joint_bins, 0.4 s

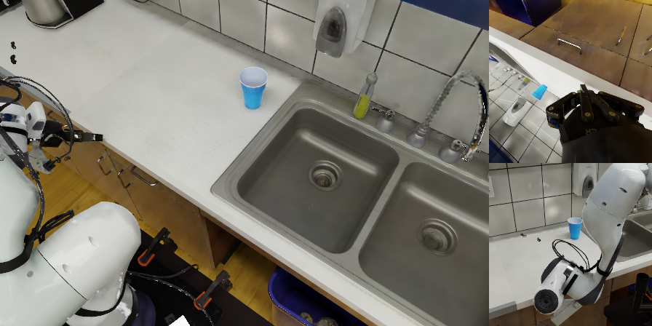R joints 84 41 -13 -115 -58 126 104, 328 447 209, 71 -35 -61, -2 86 -52, 0. Camera 14 -319 1098, 46 32 -83, 58 -82 0

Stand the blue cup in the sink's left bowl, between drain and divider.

103 94 124 108 130 145 103 134
